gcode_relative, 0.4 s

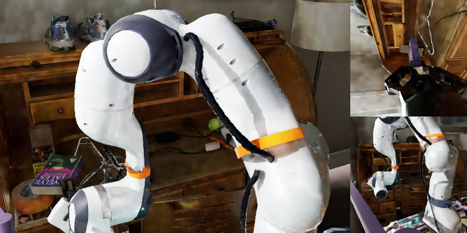R 567 246 109, 100 -6 -7, -7 1 -100, 30. Camera -272 450 715, 73 -53 -43, -58 -81 0

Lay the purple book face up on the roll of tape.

G91 G1 X7.5 Y32.3 Z-2.0 A0.2 B0.0 C6.0 S0.4
